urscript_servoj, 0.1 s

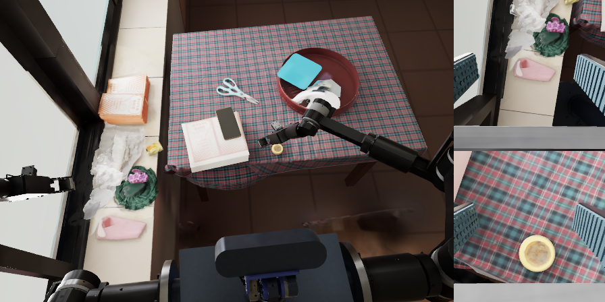R joints -14 62 -74 65 56 30, 583 -154 60, 43 17 -89, 39 -92 1, 83. L joints 130 8 114 -100 -120 157, 305 498 410, 32 -1 -95, 8 -100 3, 84. Camera -24 59 1212, 44 -2 -90, -10 -99 -2
servoj([-0.2475, 1.0879, -1.2982, 1.1419, 0.9841, 0.5245]) # right
rq_move(4) # right
servoj([2.2700, 0.1321, 1.9817, -1.7420, -2.0902, 2.7317]) # left
rq_move(0) # left

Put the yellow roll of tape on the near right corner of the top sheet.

servoj([-0.2744, 0.9587, -1.4170, 1.1630, 0.9845, 0.4797]) # right
rq_move(0) # right
